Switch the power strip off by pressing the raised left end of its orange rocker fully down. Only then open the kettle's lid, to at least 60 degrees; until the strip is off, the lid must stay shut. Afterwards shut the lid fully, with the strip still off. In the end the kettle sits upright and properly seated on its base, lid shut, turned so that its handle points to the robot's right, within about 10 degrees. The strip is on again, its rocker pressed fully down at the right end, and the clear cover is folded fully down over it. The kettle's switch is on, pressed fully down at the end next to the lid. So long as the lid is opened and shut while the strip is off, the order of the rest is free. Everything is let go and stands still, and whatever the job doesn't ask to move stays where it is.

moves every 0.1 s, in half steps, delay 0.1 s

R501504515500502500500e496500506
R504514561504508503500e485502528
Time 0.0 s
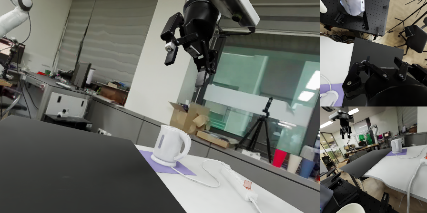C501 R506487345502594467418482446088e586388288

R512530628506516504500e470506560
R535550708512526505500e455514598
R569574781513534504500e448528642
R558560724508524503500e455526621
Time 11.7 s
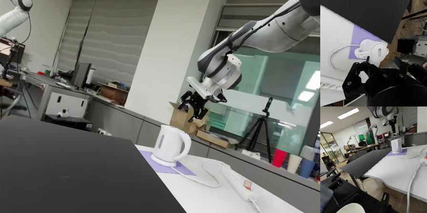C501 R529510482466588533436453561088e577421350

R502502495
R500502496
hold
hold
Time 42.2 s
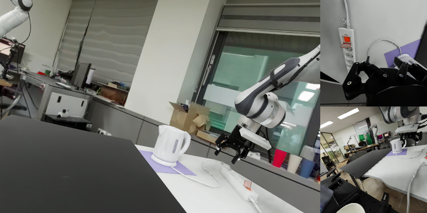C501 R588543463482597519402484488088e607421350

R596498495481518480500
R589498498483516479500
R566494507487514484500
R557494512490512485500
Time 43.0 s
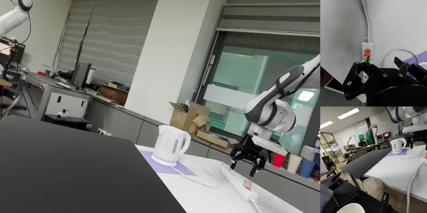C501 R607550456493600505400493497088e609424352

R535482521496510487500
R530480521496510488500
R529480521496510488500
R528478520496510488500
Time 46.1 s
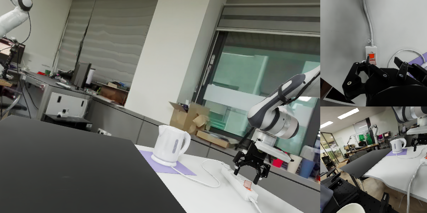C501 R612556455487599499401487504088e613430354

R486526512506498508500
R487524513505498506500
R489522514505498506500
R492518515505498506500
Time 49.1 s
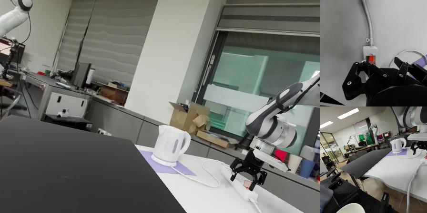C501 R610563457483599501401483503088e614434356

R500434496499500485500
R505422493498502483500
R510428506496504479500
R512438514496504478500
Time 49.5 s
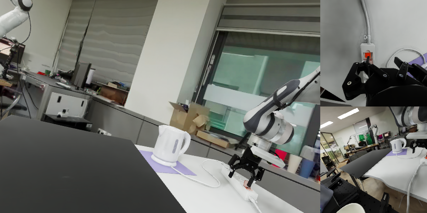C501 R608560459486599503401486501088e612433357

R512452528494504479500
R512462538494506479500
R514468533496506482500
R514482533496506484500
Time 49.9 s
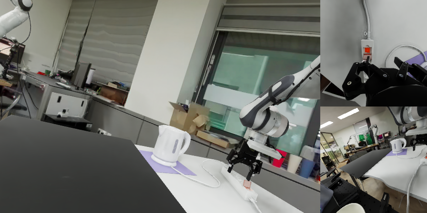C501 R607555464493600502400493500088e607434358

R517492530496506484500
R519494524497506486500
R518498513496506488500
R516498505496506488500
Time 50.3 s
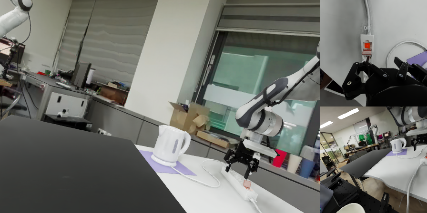C501 R607557467496600502400496500088e606437360

R517496498496506491500
R516494496496506491500
R516492496497506490500
R516492496497506490500
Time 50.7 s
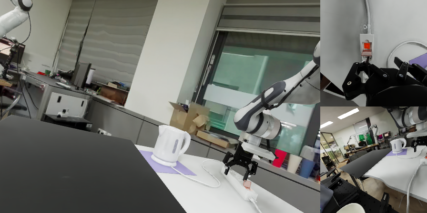C501 R607561467496600501400496500088e605440361

R515488499497506490500
R514484502500506491500
R514480502500506491500
R515476504500506491500
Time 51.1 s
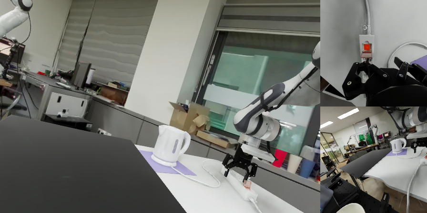C501 R607562466496600501400496500088e605441361

R515476504500506491500
R515476504500506491500
R512478501499506494500
R507482496497504495500
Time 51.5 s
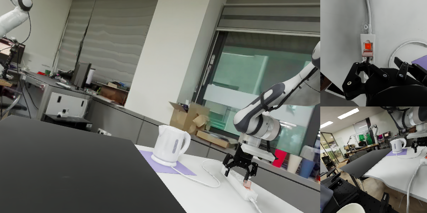C501 R609561468499600502400499502088e605441361

R504486494
R502488490
R500492491
R501494493
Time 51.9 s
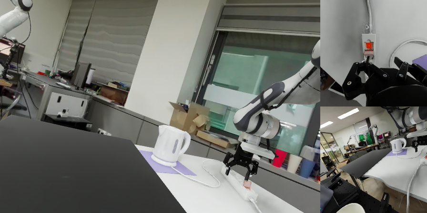C501 R609560468500600501400500503088e605440361

R499498494
R500502496
R498502496
R498502496
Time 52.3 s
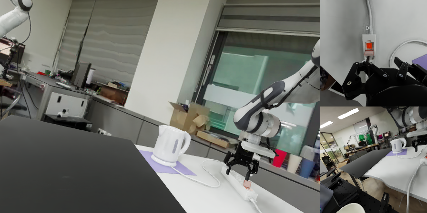C501 R609559467501600500400501503088e605440361

R498502496
R498502496
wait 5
R500500491
R500502482
R500502473
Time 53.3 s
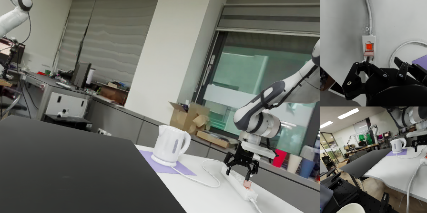C501 R609560466500600499400501503088e605439361

R501502470
R502502468
R501502466
R503502465
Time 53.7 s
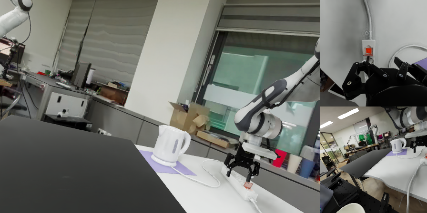C501 R609560462501600499400501503088e604436359

R504504467
R502508472
R503514479
R503516487
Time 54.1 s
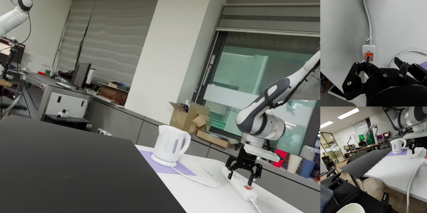C501 R609561457501600499400501502088e605433358

R503520496
R503518501
R503518505
R503520510
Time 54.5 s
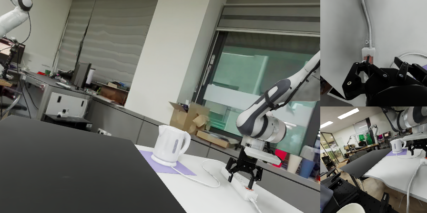C501 R609563455501600498400501502088e605432358

R503522510
R502520513
R503518514
R503516514
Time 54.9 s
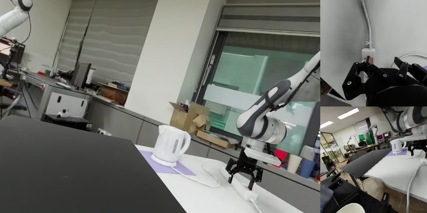C501 R609564454501600498400501502088e605432358

R503516514
R501516515
R501516515
R503516514
R502512513
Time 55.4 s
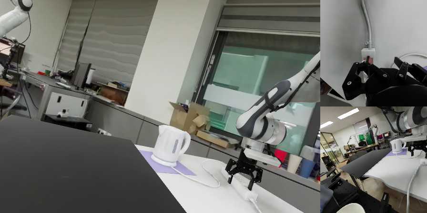C501 R609565455501600499400501503088e605433358

R504510512
R503510510
R503510510
R502510508
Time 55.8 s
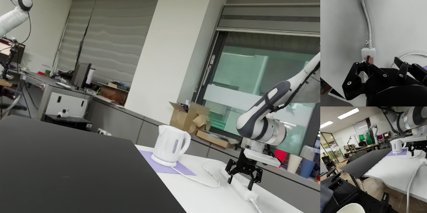C501 R609565455501600500400501503088e605433358

R500510504
R498510501
R497510499
R497508499
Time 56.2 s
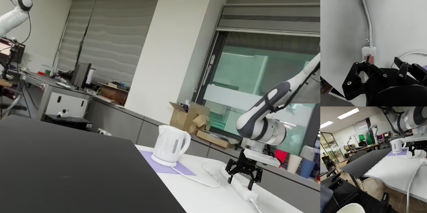C501 R609565457501600501400501503088e605434358

R497508499
R496508497
R496508497
R496508497
R496508497
R496508497
R496490497
R499472498
R501450497
R504430498
R509404491
R515382481
R511396477
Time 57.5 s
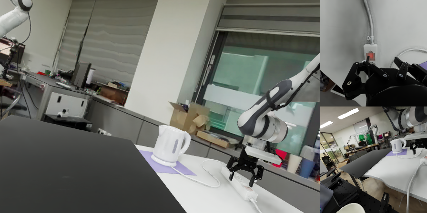C501 R611560459501600502400501504088e606432357

R504420473
R494448470495494503500
R488468468495494503500
R487474466495494503500
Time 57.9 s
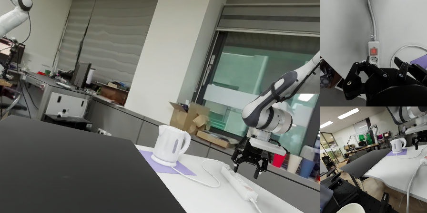C501 R613552459501600502400501505088e606428355

R490472471496496502500
R494474479
R496478488
R499488494
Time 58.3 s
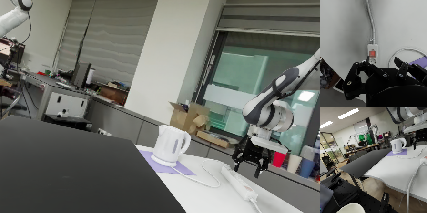C501 R612550456501600501400501503088e606425353

hold
R502506504
R503508505
R502508508
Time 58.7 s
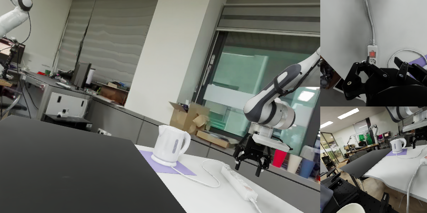C501 R612548455500600500400500503088e606423352

R500506509
R500506509
R500506509
R500506509
R500506509
R500506509
R501504511
R501502511
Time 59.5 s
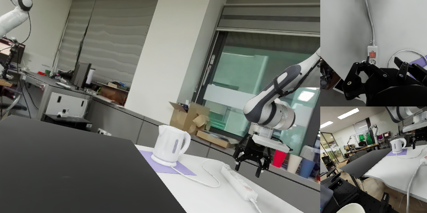C501 R612549455500600500400500503088e606424352

R502500508
R500500504
hold
hold
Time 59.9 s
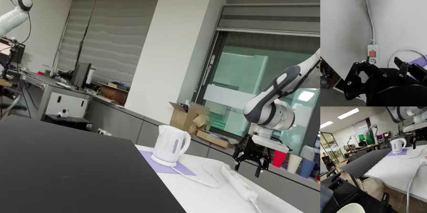C501 R612549456500600501400500503088e606424353

hold
hold
hold
hold
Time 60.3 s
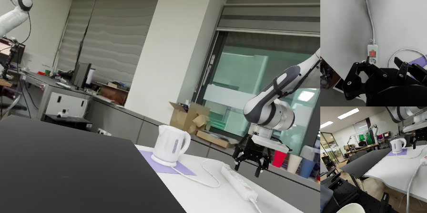C501 R612549456500600501400500503088e606424353

hold
hold
hold
hold
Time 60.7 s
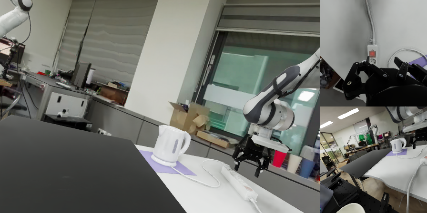C501 R612549456500600501400500503088e606424353

hold
hold
hold
hold
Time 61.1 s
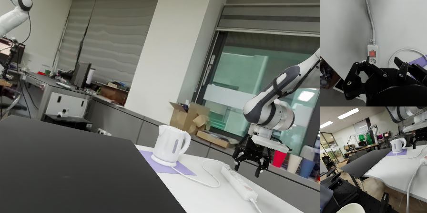C501 R612549456500600501400500503088e606424353

done
